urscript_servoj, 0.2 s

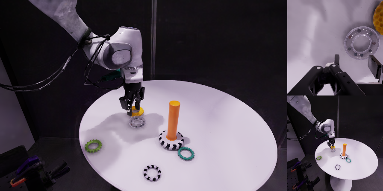R joints 10 25 -8 -117 6 142 78, 596 12 96, 0 -1 -100, 98 18 0, 48. Camera 186 -479 525, 61 63 -48, 72 -70 0
servoj([0.1663, 0.4291, -0.1449, -2.0503, 0.0969, 2.4799, 1.3681])
rq_move(108)

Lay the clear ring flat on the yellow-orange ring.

servoj([0.1693, 0.4808, -0.1373, -2.0325, 0.1069, 2.5132, 1.3716])
rq_move(110)
